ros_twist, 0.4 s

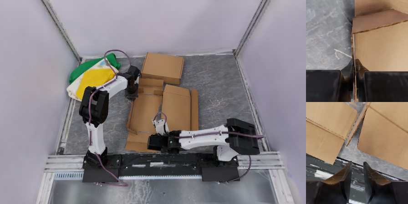R 75 -28 60, 44 17 -88, 37 -93 0, 22. L 375 155 37, 25 -2 -97, -12 -99 -1, 2. Camera -163 -2 982, 48 3 -88, -1 -100 -4

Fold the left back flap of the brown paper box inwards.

right_twist: {linear: {x: 0.000, y: -0.002, z: -0.001}, angular: {x: 0.00, y: -0.02, z: 0.01}}
right_gripper: {position: 0.022}
left_twist: {linear: {x: -0.001, y: 0.000, z: 0.000}, angular: {x: 0.00, y: 0.00, z: 0.00}}
left_gripper: {position: 0.000}
